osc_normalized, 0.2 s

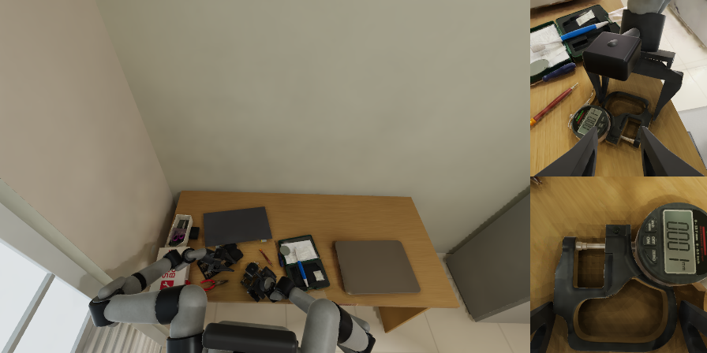R 323 28 16, 31 49 -81, 85 -52 1, 89. L 340 126 135, -9 -88 -46, -98 15 -10, 31. Camera -97 -23 1209, 67 4 -75, 9 -100 2

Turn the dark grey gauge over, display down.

[0.011, 0.005, -0.007, -0.005, -0.004, -0.004, -0.94, 0.000, 0.000, 0.000, 0.000, 0.000, 0.000, 0.29]
